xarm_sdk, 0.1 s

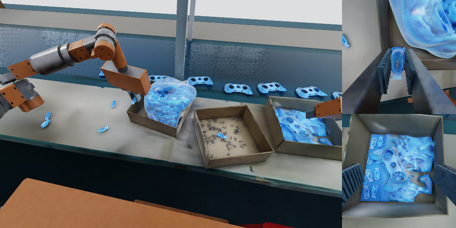R 550 -461 156, 54 1 -84, 7 -100 4, 88. L 524 255 141, 20 -5 -98, -21 -98 1, 16. Base. Head 11 49. Camera 59 14 605, 65 13 -75, 20 -98 0
right.set_servo_cartesian([549.8, -460.9, 156.2, 177.6, -32.5, 5.5])
right.set_gripper_position(850)
left.set_servo_cartesian([523.8, 254.8, 140.9, 179.7, -11.9, -11.9])
left.set_gripper_position(152)
base.move(0.0, 0.0, 0.0)
head.move(11.4, 48.6)

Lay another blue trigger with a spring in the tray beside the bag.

right.set_servo_cartesian([549.8, -461.1, 156.2, 177.6, -32.5, 5.6])
right.set_gripper_position(849)
left.set_servo_cartesian([528.1, 255.0, 80.3, 179.7, -12.2, -11.9])
left.set_gripper_position(97)
head.move(11.3, 48.4)
